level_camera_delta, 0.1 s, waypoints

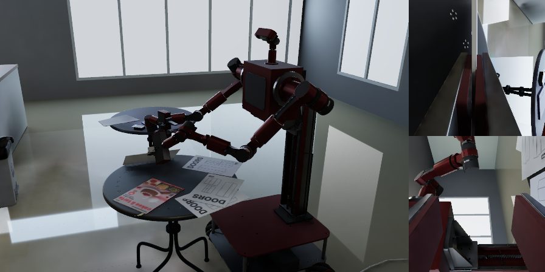R -168 681 1998, 66 -1 -75, 1 100 -1, 40. L -289 751 1785, -61 55 57, -20 -81 56, 2. Camera 873, 0 34 94, 100 0 0

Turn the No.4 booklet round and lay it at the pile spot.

R500500500500500501499 L503516494500499500529
